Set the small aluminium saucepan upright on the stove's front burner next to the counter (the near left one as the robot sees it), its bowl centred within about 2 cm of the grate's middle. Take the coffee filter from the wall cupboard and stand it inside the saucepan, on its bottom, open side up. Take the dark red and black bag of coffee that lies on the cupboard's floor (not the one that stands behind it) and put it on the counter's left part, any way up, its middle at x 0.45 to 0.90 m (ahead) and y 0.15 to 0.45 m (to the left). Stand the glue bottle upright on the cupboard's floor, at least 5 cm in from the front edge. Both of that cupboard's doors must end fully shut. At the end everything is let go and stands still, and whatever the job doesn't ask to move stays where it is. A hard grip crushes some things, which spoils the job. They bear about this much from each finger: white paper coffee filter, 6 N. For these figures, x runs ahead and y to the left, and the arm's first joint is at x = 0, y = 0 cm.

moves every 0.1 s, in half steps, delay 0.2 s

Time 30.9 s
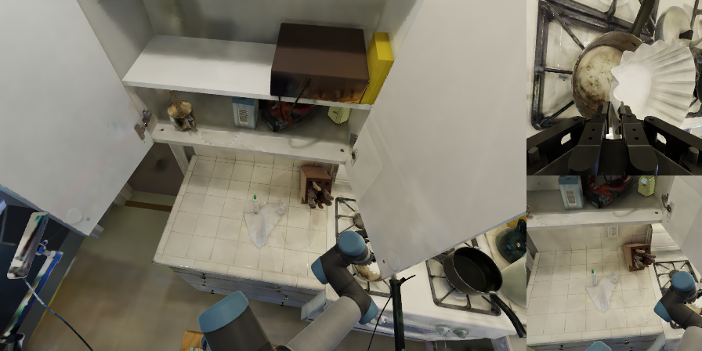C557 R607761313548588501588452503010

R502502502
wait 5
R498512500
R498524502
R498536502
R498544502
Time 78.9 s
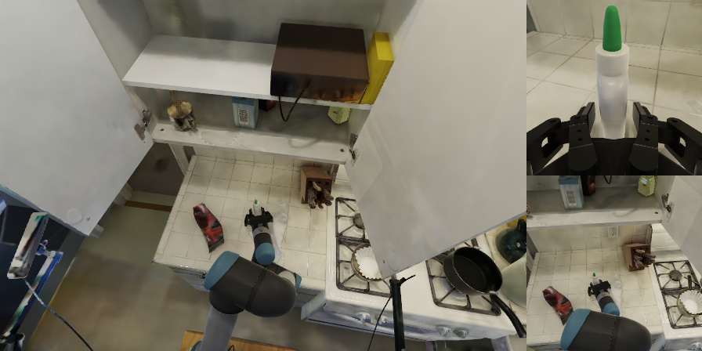C557 R494785383485546588599500517036

R498500500500500500474
R498500500500500500474
R500500500500500500474
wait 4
R500488500
R500476500
R500464500
R500462500
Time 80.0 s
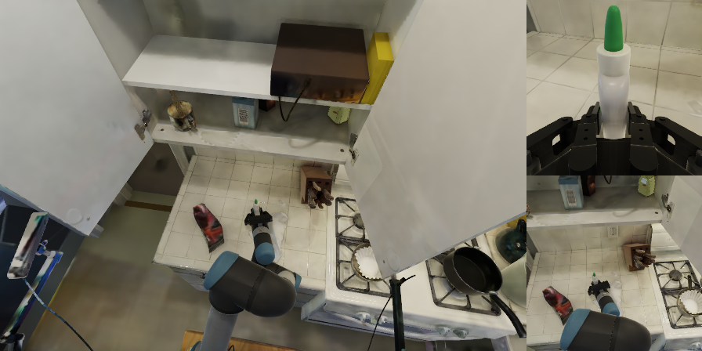C557 R494785383485546588599500516026

R500468500
R500476500
R500484498
R500488498
R500490498
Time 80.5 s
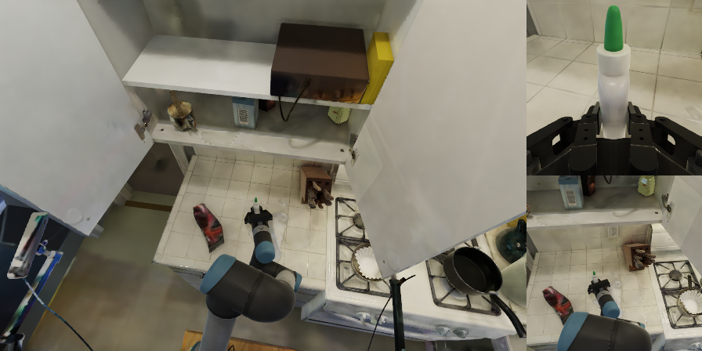C557 R494782383485546588599501516026

R500494500
hold
hold
hold
hold
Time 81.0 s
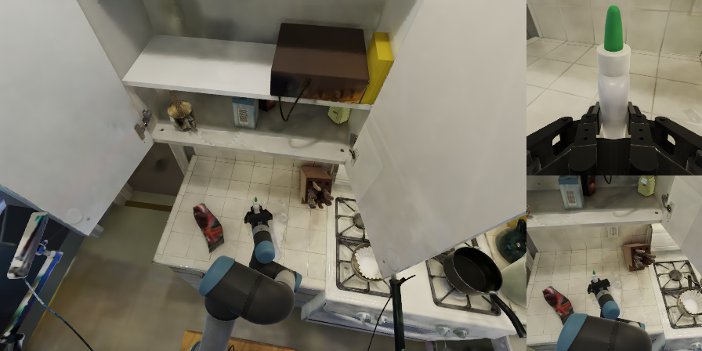C557 R494780383485546588599500516026

R508488503500502498490
R527450511502506496490
R554388520505512494490
R584314525507520493490
R607236517511530491490
R589274511509526491490
R596224490511530491490
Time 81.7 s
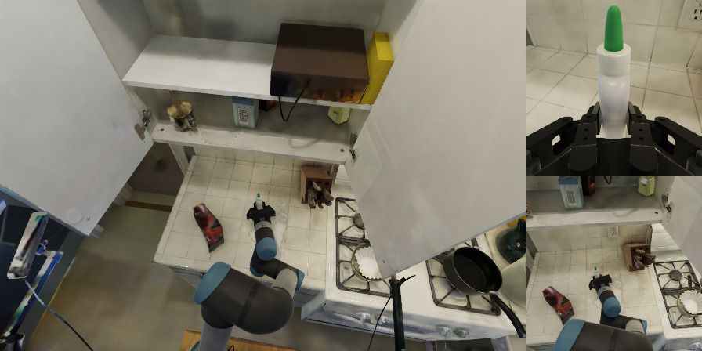C557 R499769385490545589599498512026

R568292485509522493490
R575240460511528491490
R554300463509520493490
R557246434511526491490
R542304442509520495490
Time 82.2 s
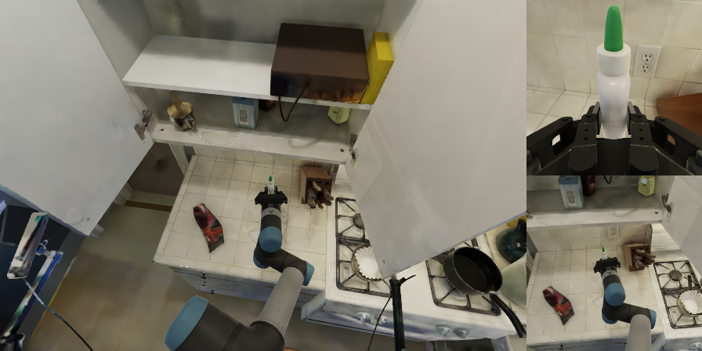C557 R512732384504540592600493499026

R539258412511526493490
R530234383511530493490
R523284398509524493490
R512280381511526493490
R504306382511522495490
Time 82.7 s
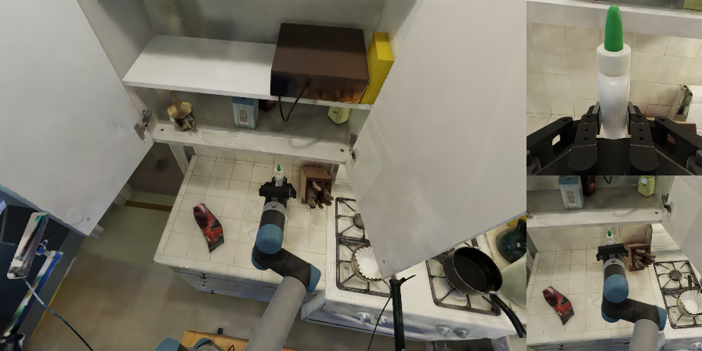C557 R518698374517535592599490486026

R501342398509518495490
R500390426506514497490
R499432452504508498490
R501464474
R501482488
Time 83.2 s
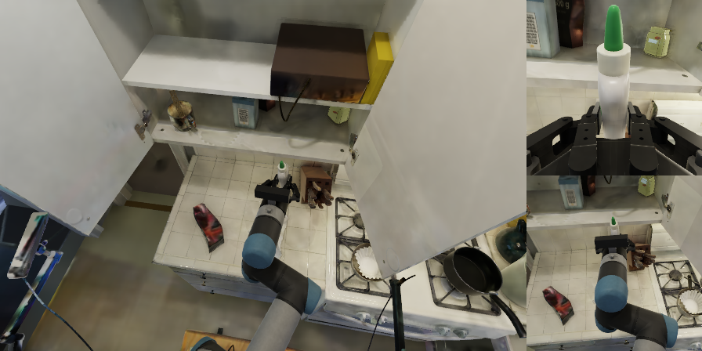C557 R519671358527530591596488475026

R503490494
R502494498
hold
hold
hold
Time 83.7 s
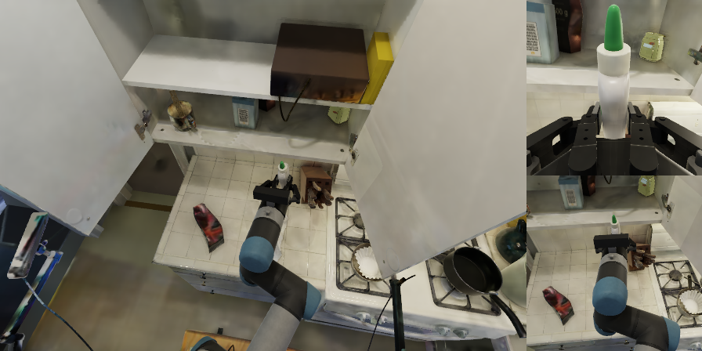C557 R519668356528529591596488474026

R505498509
R517490530496500502490
R536482564493498505490
R558474603491496509490
R578470639487494511490
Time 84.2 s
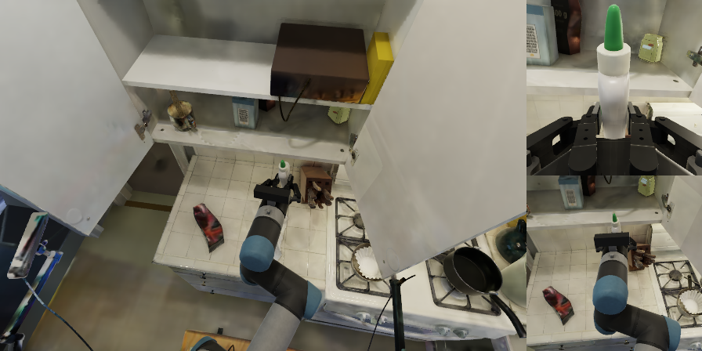C557 R520667357529529591596489474026

R595472669486494515490
R607480688484494516490
R612492695484494516490
R609504688484494518490
R600516673484494516490
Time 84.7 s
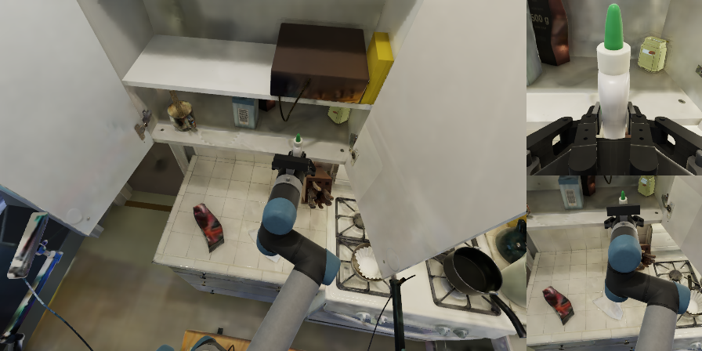C557 R532661377525536590597493476026

R585524646486494515490
R563526609491496511490
R543522573493496507490
R523518545495498506490
R513514526
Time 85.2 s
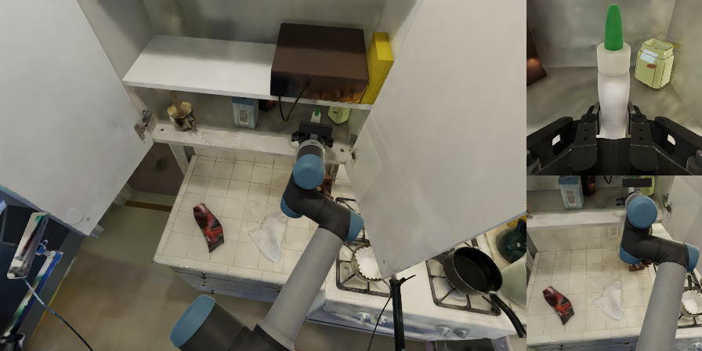C557 R546662400519544588598498479026

R506512515
R503510508
R501510506
R502510504
R500508504
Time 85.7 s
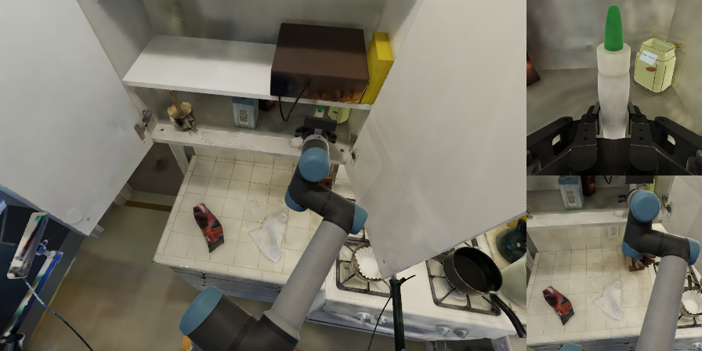C557 R548663404518546587598500480026

R500504502
hold
hold
hold
R498506498
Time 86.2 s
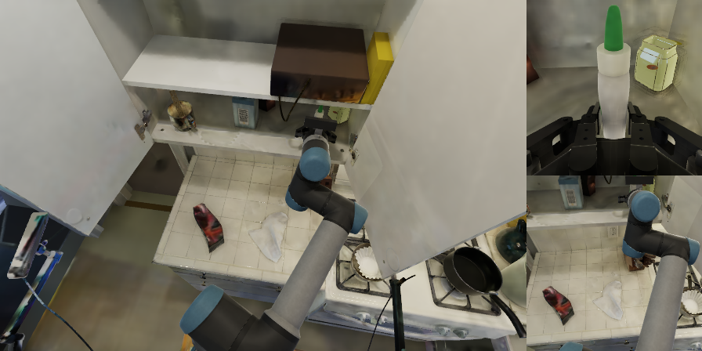C557 R548664405518546587598500480026

R498514498
R498518498
R498516498
R498510498
R498504498
R498500496502500498520
R498500498500500498520
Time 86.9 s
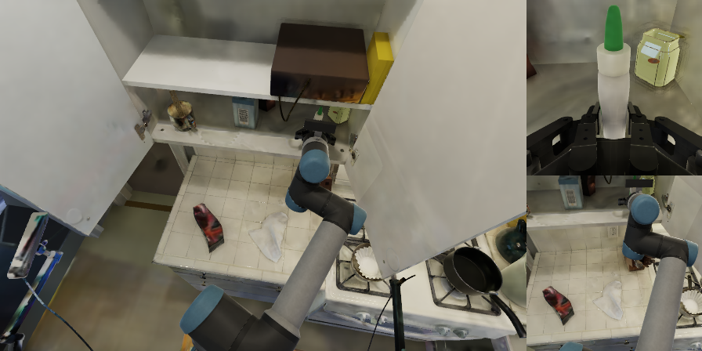C557 R548667405518546587598500480026

R498500498500500500520
R498500498500500500520
R498498498500500500514
hold
hold
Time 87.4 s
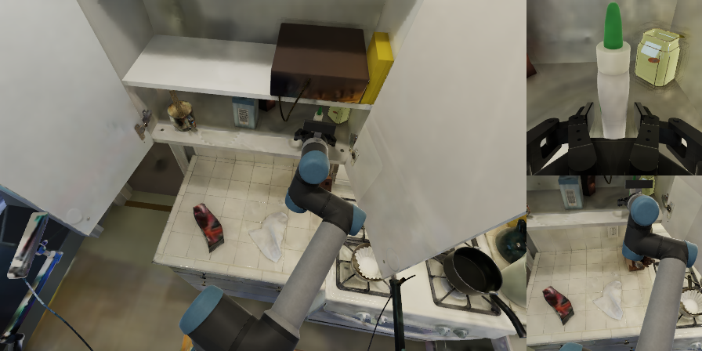C557 R548667405518546587598500480046

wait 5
R499490492
R498482484
R495474475
R495470469
R495468467
R496468465
R496468465
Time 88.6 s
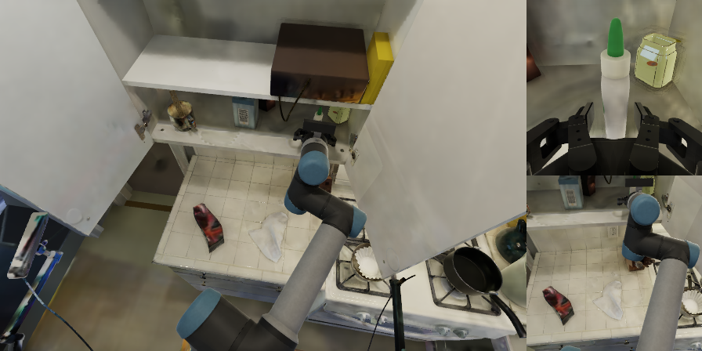C557 R547664402518546587598500480046

R496470465
R497476472
R498486480
R499492488
R501498492
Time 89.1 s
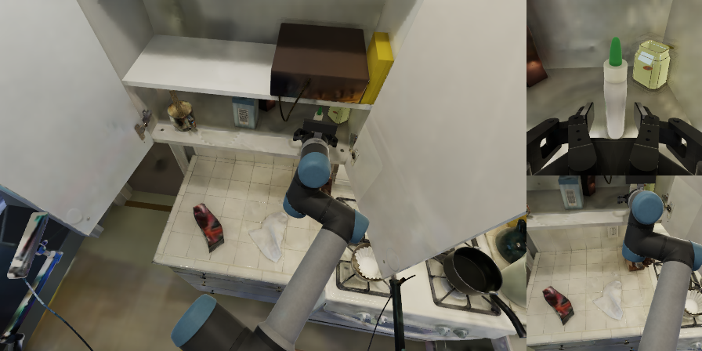C557 R546659397518545587598500480046

R502502496
R502504498
R504504498
R502504500
hold
hold
